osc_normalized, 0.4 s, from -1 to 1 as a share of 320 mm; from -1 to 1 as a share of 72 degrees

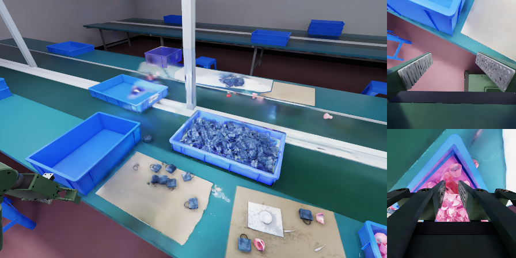R 283 -723 99, -8 15 -98, -88 -48 0, 26. L 454 441 104, 33 2 -94, 1 -100 -1, 85. Base. Camera 109 2 679, 79 1 -61, 1 -100 0

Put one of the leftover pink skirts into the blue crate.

[-0.002, 0.000, -0.044, 0.000, 0.002, 0.000, 0.43, 0.000, 0.000, 0.000, 0.000, 0.000, 0.000, -1.00, 0.000, 0.000, 0.000]
